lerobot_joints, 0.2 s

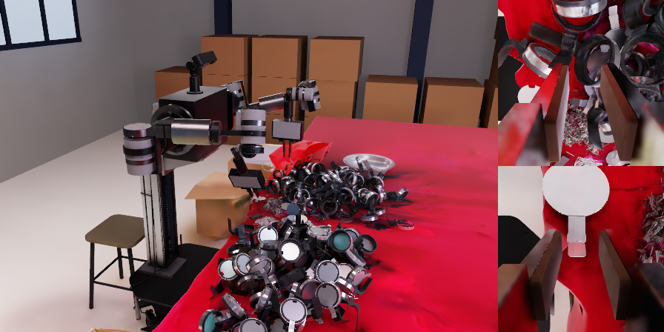R joints 0 103 -17 -102 60 48 40, 253 57 46, 11 54 -84, 99 -5 9, 21. L joints -14 71 0 -104 76 -91 5, 352 236 195, 0 0 -100, 100 0 0, 17. Camera 856 -1677 856, -32 88 -34, 94 34 0
{"right_j1.pos": -0.1, "right_j2.pos": 103.1, "right_j3.pos": -17.4, "right_j4.pos": -102.0, "right_j5.pos": 60.1, "right_j6.pos": 48.3, "right_j7.pos": 40.4, "right_grip.pos": 28, "left_j1.pos": -14.5, "left_j2.pos": 70.8, "left_j3.pos": -0.4, "left_j4.pos": -104.4, "left_j5.pos": 75.7, "left_j6.pos": -91.5, "left_j7.pos": 4.5, "left_grip.pos": 23}

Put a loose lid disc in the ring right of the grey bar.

{"right_j1.pos": -2.6, "right_j2.pos": 103.3, "right_j3.pos": -17.6, "right_j4.pos": -100.9, "right_j5.pos": 58.6, "right_j6.pos": 48.7, "right_j7.pos": 39.9, "right_grip.pos": 29, "left_j1.pos": -14.5, "left_j2.pos": 70.8, "left_j3.pos": -0.4, "left_j4.pos": -104.4, "left_j5.pos": 75.7, "left_j6.pos": -91.5, "left_j7.pos": 4.5, "left_grip.pos": 24}
